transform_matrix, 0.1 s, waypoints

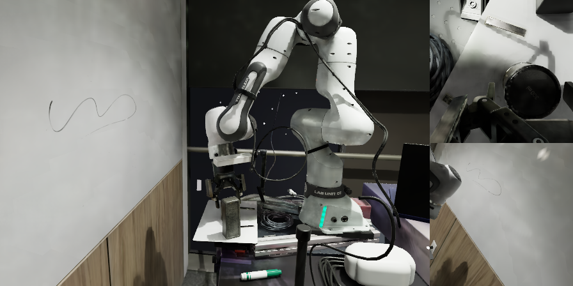R 322 20 107, -17 23 -96, 88 48 -4, 78. Camera 261 904 526, 12 -97 -21, -99 -12 0
matrix: -0.449 0.877 -0.170 0.322 0.848 0.479 0.228 0.020 0.281 -0.042 -0.959 0.107; gripper: 0.078

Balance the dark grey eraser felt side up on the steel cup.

matrix: -0.450 0.876 -0.170 0.322 0.847 0.480 0.228 0.021 0.281 -0.041 -0.959 0.131; gripper: 0.079
